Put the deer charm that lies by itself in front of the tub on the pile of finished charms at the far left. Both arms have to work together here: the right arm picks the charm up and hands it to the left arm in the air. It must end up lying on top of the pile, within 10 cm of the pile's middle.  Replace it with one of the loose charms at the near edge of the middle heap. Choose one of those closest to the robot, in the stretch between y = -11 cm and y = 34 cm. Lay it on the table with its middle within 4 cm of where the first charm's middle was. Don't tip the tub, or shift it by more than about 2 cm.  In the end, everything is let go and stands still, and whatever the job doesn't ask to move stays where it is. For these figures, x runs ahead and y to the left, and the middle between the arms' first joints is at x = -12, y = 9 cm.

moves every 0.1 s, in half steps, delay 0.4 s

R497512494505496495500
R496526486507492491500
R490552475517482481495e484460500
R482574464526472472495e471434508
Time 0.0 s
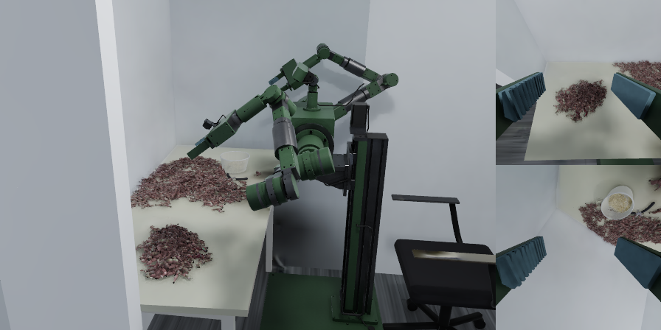C520 R530606811420559511519543412086e663596811 L457610583422561512515500599086e519607503

R479594453529464465495
R476608445534456460500
R487564468518474475500
R499520490501496492500
R501504496
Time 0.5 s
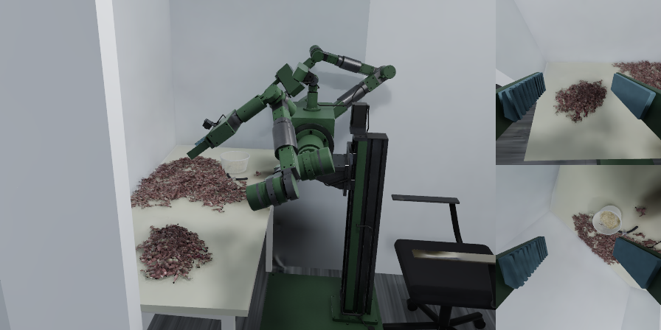C520 R527618806429570510541552425081e658586812 L457609583422561512515500599086e519607503

R501502496e501508508
R501502496
R501504496
hold
hold
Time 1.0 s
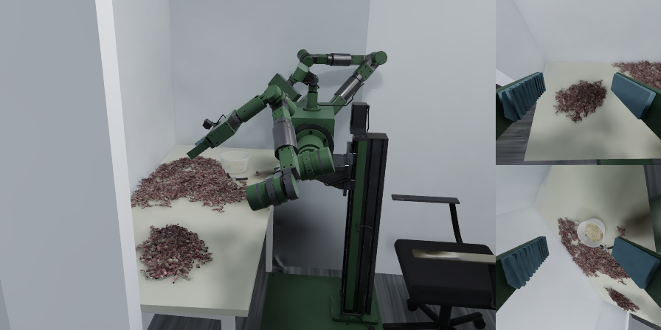C520 R524629801439579509560553440079e648572816 L457609583422561512515500599086e519607503

hold
hold
hold
hold
R486504500503494495500
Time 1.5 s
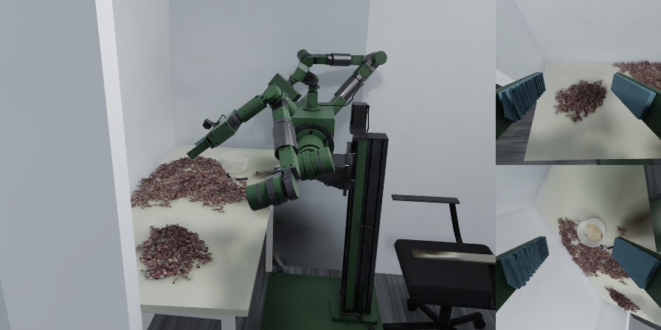C520 R524629800439579509559553439079e647572817 L457609583422561512515500599086e519607503

R473510498507488491500
R449534483513476482500
R429552472520466473500
R439582457521456464494
R453606442520448461494e273390500
R476616435518446461495
R496622434516446461500
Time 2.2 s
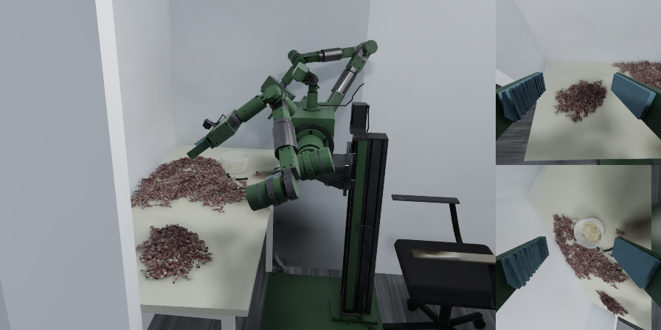C520 R516634798446584507572551452079e631559819 L457609583422561512515500599086e519607503

R507622438512444462500
R514624443508442462500
R516616457505446467494
R517608465501450469495
R513588478499468480500
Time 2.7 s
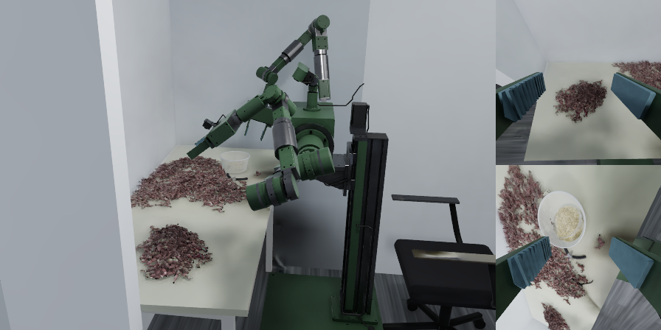C520 R507662782474596503597526503072e575536816 L457609583422561512515500599086e519607503

R510574486498484488500
R505548493499492494495
R504528499502498498495
R502512500
hold
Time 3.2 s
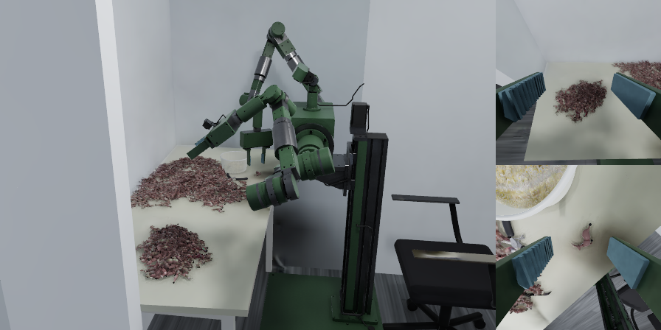C520 R509690772498600500590502544067e530544810 L457609583422561512515500599086e519607503

hold
hold
R501502510500502500469
R503506518500506498469
R503516518500506498485
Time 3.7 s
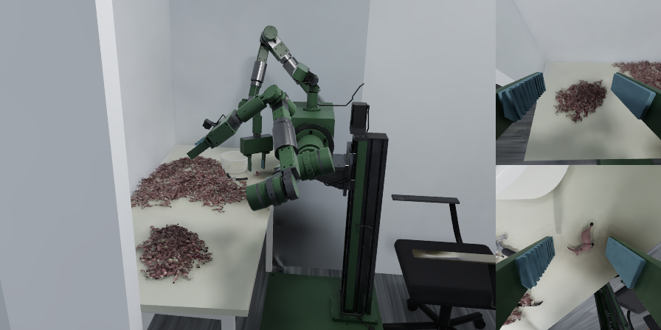C520 R510695771499600500589500545063e522547805 L457609583422561512515500599086e519607503

R504524516500506500500
R503522508
R500518502
R500512502
R500508500
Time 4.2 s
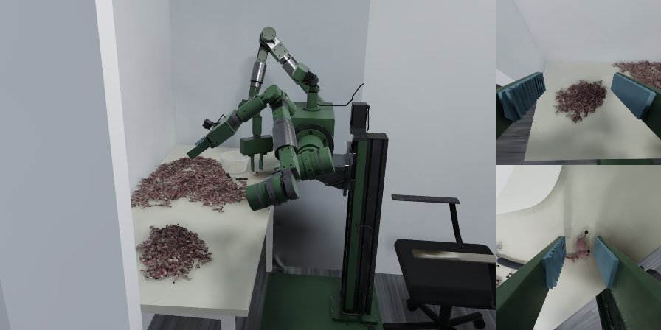C520 R510697774500600500591500542035e521548806 L457609583422561512515500599086e519607503

R500504500500502500466
R500500500500500500466
R500500500500500500483
R500500500500500500487
R500500500500500500487
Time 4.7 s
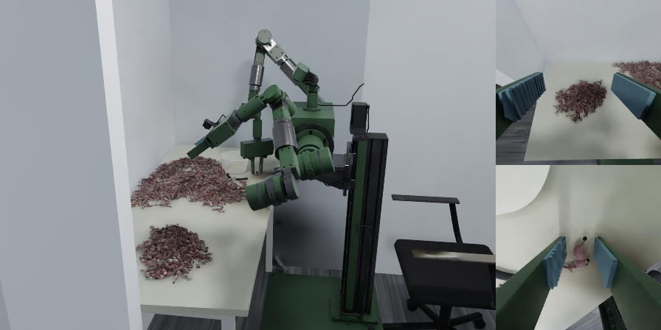C520 R511701775500600500591500541025e517549802 L457609583422561512515500599086e519607503

R502500500500500500487
R500488500 L502506514504500497500
R498476498 L504512528507502495500
R491450483 L508524555513504490492
R483430468498502500490 L514534581518506485492
R467426440482508499490 L517540603523506480493
R457428417471512496490 L520546616527506476494
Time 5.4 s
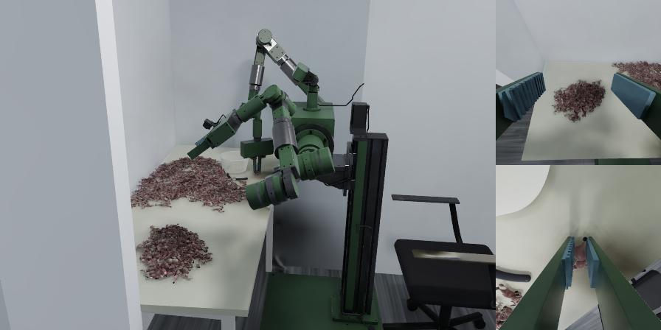C520 R511700775500600501591499541014e519549804 L458610585423562513515498599086e518605504

R453436406467514495490 L522548620524508474493
R451448402467512495490 L522548618524508474495e442458543
R448458399469512493490 L522548618522506474494e432464549
R448464397469512493490 L522550618522506472495
R450470396469510493490 L522550618522506472494
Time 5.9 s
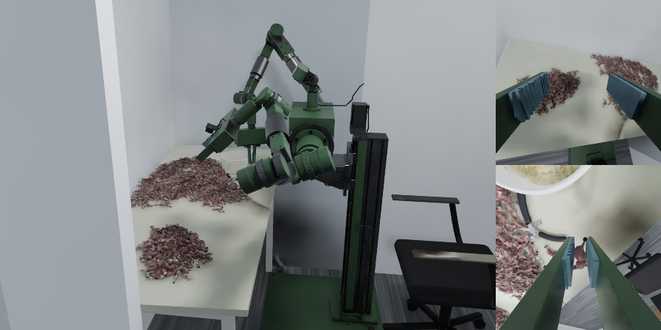C520 R504683763501599489593502536014e530548819 L461619607433569529518477596074e513596508

R448476395468510491490 L522550620522506470495
R449482392470510488490 L522550618520508469493
R452486394470510490490e426582503 L522552618520508469494
R457492405472510490490e430588505 L520554616518506469494
R463496415476508489490 L520556616518506469495e406536589
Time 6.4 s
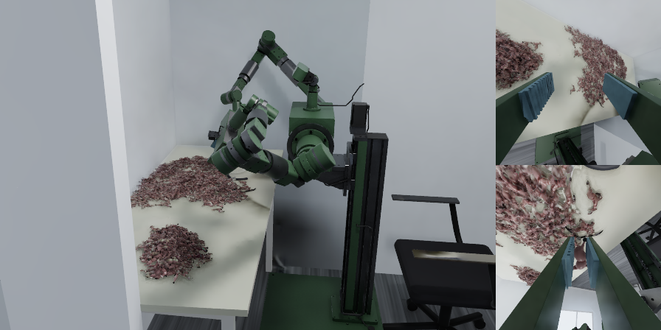C520 R489671733505590457597506523014e518561825 L468633643456574551512449585063e494585523

R471502431483506492490 L518554605516506471494e415550582
R479502444485504494490e461562496 L516556593512506472495
R487502466489502496490e472556504 L509546573507504481494
R493504479493500497490 L506538556502502490495
R497502490 L503528534501500496493
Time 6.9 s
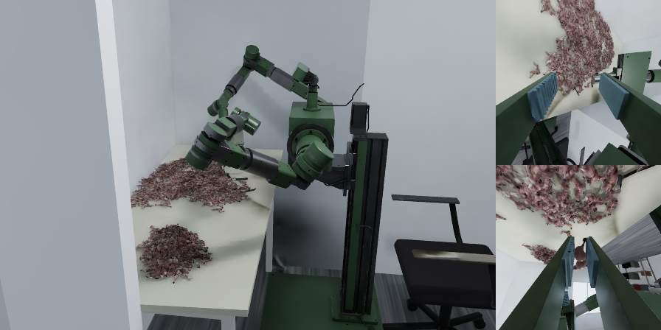C520 R477668707507576435599502514014e502579825 L473647674482573566499432574052e473587544

L501518520500502500494e481524521
L500508510e489518510
Re499510504 L500504502
Re499510504
hold
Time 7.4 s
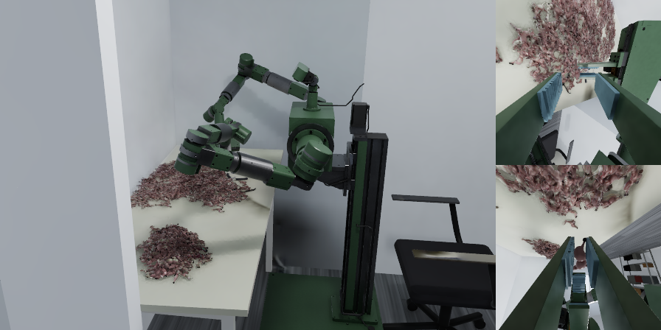C520 R473668700508571430599500512014e496588824 L475656690492571570493429570042e461595558

hold
hold
L499508506500500500488
L498516512500500500488
L501522518500500500495
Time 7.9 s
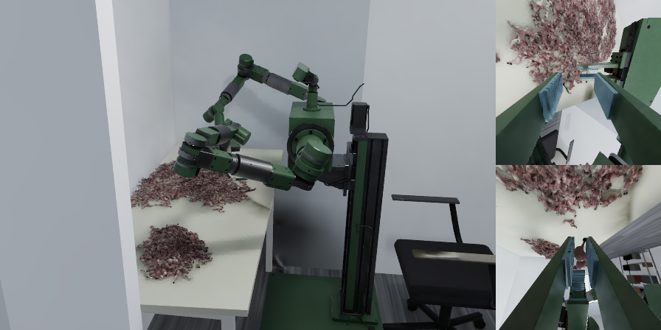C520 R474668699509571430599500512014e496589824 L475657691492571570493429570040e460597559

L499526522
L499522520
L500518516
L500512510
L499508506e495518505
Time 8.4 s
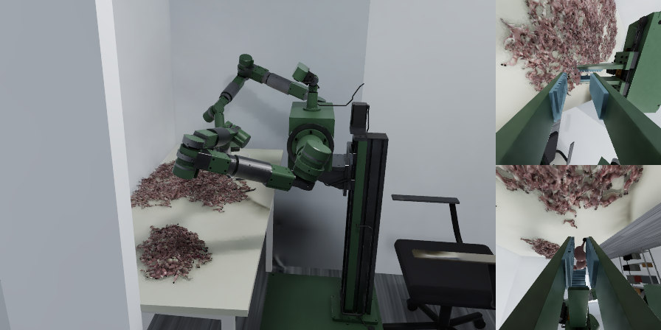C520 R474668699509571430599500512014e496589824 L474660694492570571493429570029e458599562

L499502504500500500472e496516503
L500500502500500498472
L502500500500500500488
L500500500500500500491
L500500500500500500491
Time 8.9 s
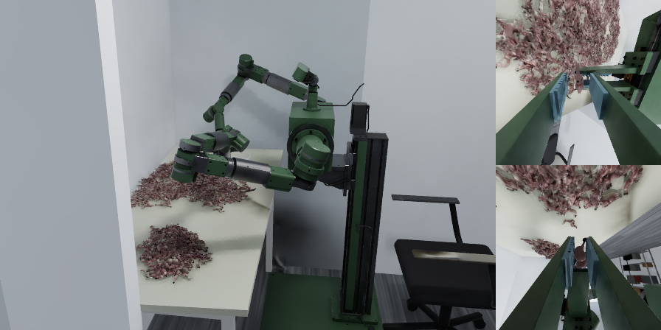C520 R474668700509571430599500512014e496589824 L474664697492571570493429570020e456603566

L500500500500500500491
R500500500500500500521
R500500500500500500521
R499500504500500500519 L496498486
R500502510500500500507 L494494475
R499502520 L484490448
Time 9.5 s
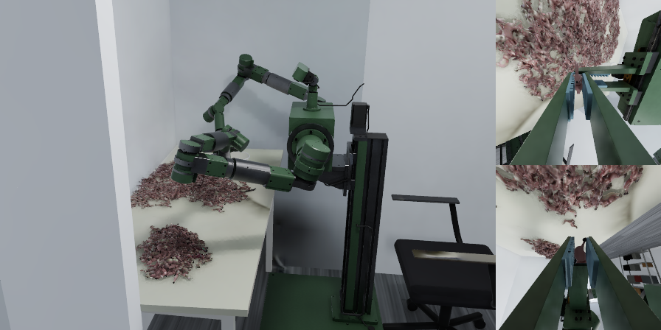C520 R474668699509571430599500512014e496589824 L474664697492571570493429570010e456604566

R498502529 L476486423
R502504540503498504500 L465486400
R505506550507496507500 L459490387e571530370
R511510559517486516500e525478520 L456494381e580544375
R516512564526476522500e527458506 L456496381
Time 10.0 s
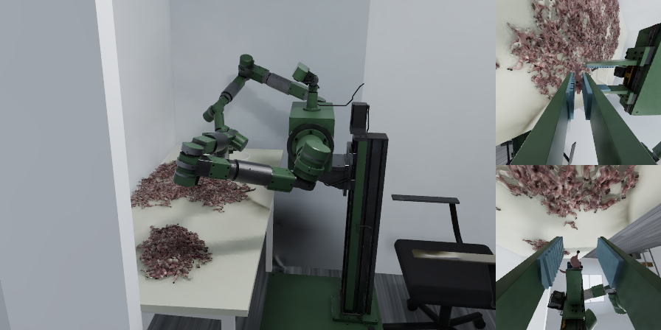C520 R473668703509571430599500512040e497589826 L472663689493571570494429571010e460604556

R522512563530472524500 L456500383
R523512561530472524500 L456504383
R527516561530470522505 L456510383
R529520558531470520505 L456512383
R530526554531468518500 L454514386
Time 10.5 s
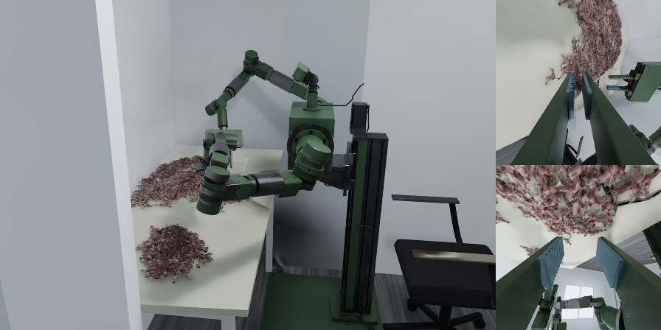C520 R477671718508581442596509526040e503584831 L461661659493571570495430571010e479612526

R532530552531466516500 L454518386
R529534544530468514500 L456526385
R526538539528470512500 L457530387
R521540529526472508500 L460534399
R517540522523474505500 L464540408
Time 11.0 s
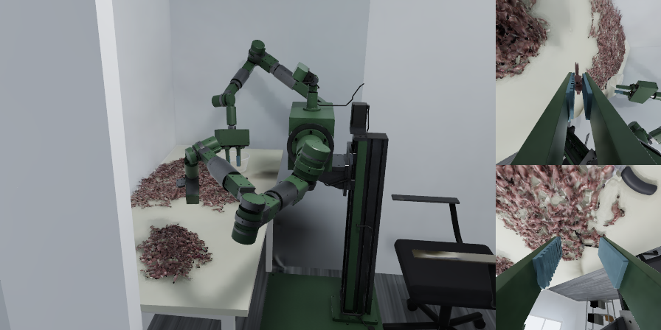C520 R485677733504595470582514556045e508571825 L449664627492571570494430571010e500622509

R510536513519478503505 L473544427
R507534509517482504505e481490438 L479546442
R505528505510490502500e488494457 L486544464
R502520502 L491540479
R500514500 L497528490
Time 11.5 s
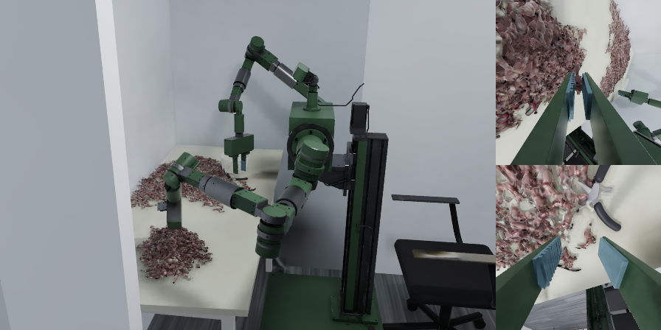C520 R490687742500600494563504578047e505565812 L438673600491571570494430571010e512628503

R500508500 L499518496
R500504500 L500508500
hold
hold
hold
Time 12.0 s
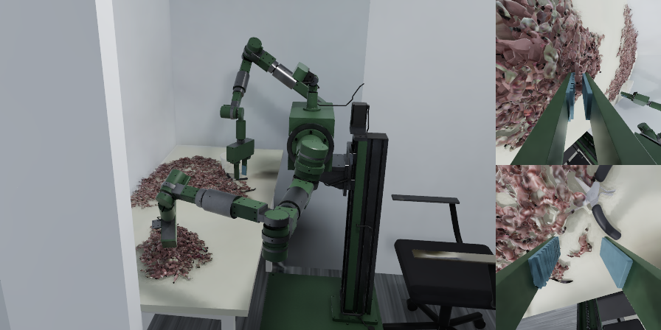C520 R491693743499600501557500582050e502565804 L435683593492571570493430571010e514630503

R499506506500502500475 L500500500500500500515
R496512513500504498475 L500498500500500500515
R496520511498506498489 L500496500502500500507
R499528506498506498500
R500524502 L501494494500500500510
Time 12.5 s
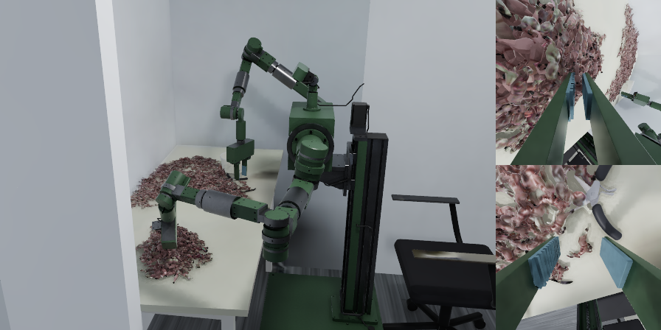C520 R491694743499600501557500582043e501565804 L435684593492571570493430571013e514630503

R500520502 L500488488500500500510
R500514500 L503474479
R502508500 L504460473
R500504500500500500474 L503440469
R500500500500500500474 L503426467
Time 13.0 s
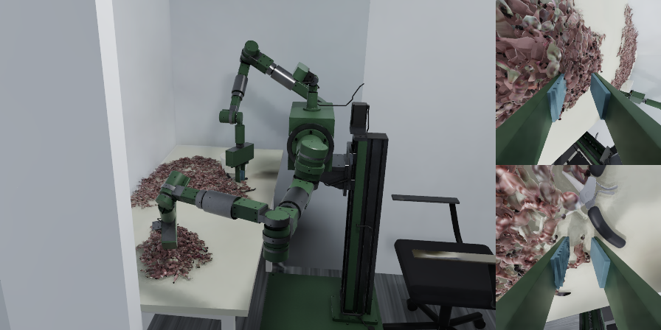C520 R491699745500600500560500580026e499568805 L435683592492571570493429570033e515630503

R500500500500500500487 L502430473
R500500500500500500487 L501438482
R500500500500500500487 L500458490
L501474494
L499488496
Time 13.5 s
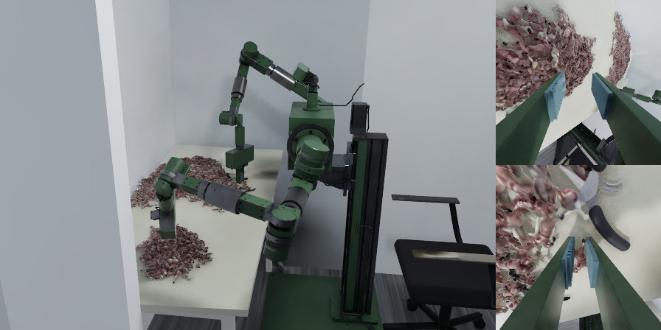C520 R491701745500600500560500580013e498569804 L436671585493571570493429570034e517629502

hold
hold
hold
hold
R502490502
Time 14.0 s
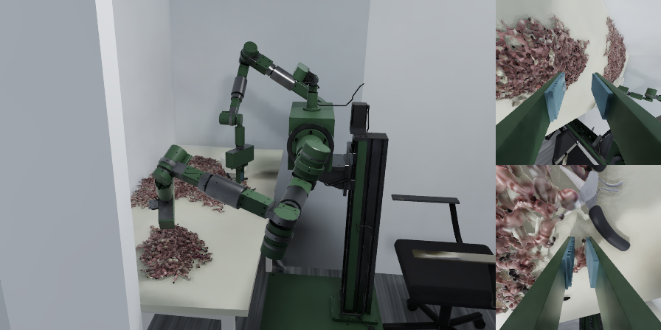C520 R491701745500600500560500580013e499569805 L436661582492571570493429570034e517628502

R503480504
R513466520500518500490
R524454537500534502490
R537460559500556502490
R550472577500574500490
R550486577500572500490
R546498574500568502490e565456518
R542510564500560502490e548462499
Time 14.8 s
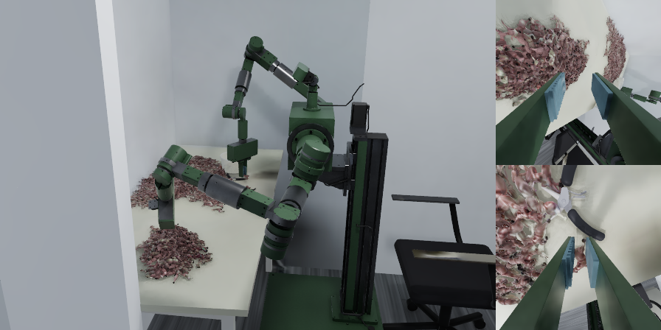C520 R495694751500600500575500566013e506562809 L436661582492571570493429570034e517628502

R537518555500552500490
R527524543500542500490
R521528533500534500490e495476442
R513528522500518500490e485480427
R506526511
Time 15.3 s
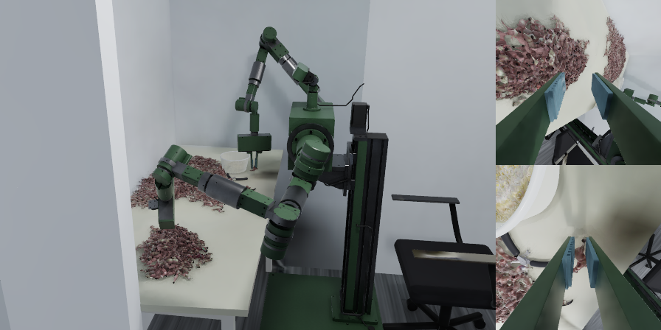C520 R508693771500600500600500508013e522551815 L436661582492571570493429570034e517628502

R505520507
R503512504e485496454
R500506500e492494463
hold
hold
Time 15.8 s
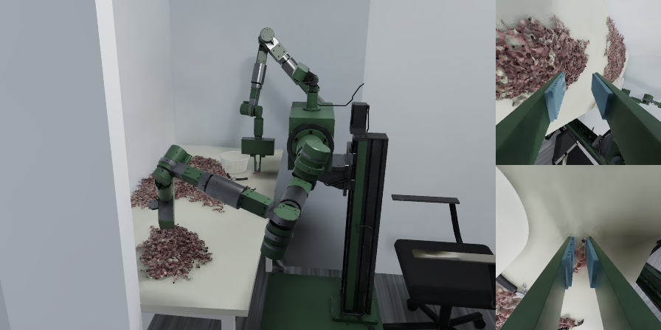C520 R512699777499600499599501487013e520548805 L436661582492571570493429570034e517628502

hold
R500498500500500500520
R500498500500500500520
R500490500500500500521e512488486
R500482500500500500510e523482490
R500460500
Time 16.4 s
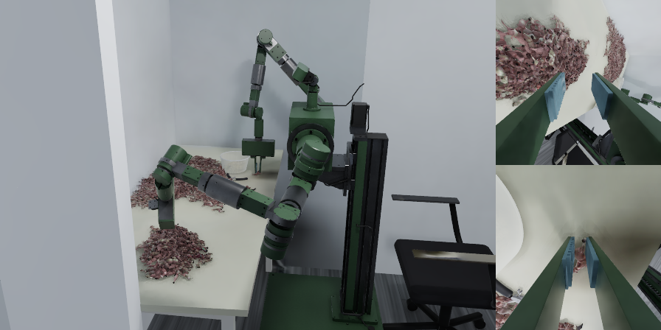C520 R512701777499600500599501488017e519547799 L436661582492571570493429570034e517628502

R500442500
R498438498
R498440500
R498458500
R498474498e532490509
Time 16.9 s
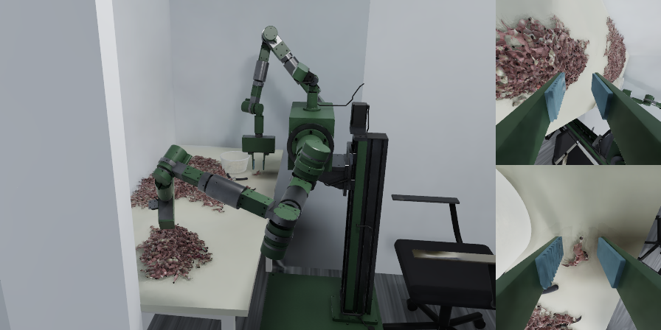C520 R513696778500600500599500488042e524544801 L436661582492571570493429570034e517628502

R500488498
hold
hold
hold
hold
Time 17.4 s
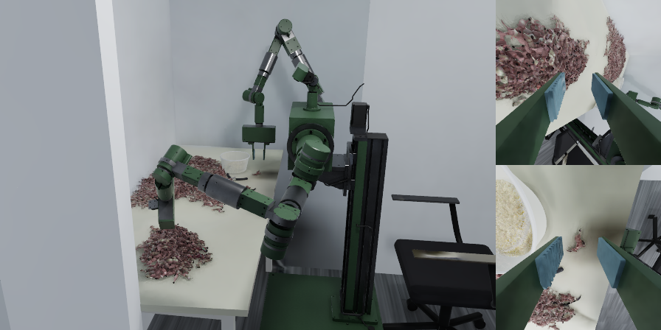C520 R513684778500600500599500487042e540540812 L436661582492571570493429570034e517628502

hold
hold
hold
hold
hold
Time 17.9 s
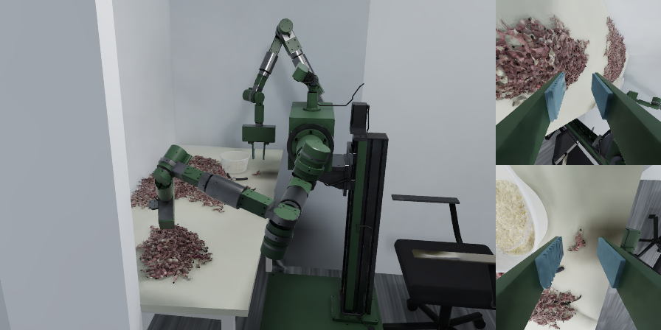C520 R513683777500600500599500487042e540539812 L436661582492571570493429570034e517628502

hold
hold
hold
hold
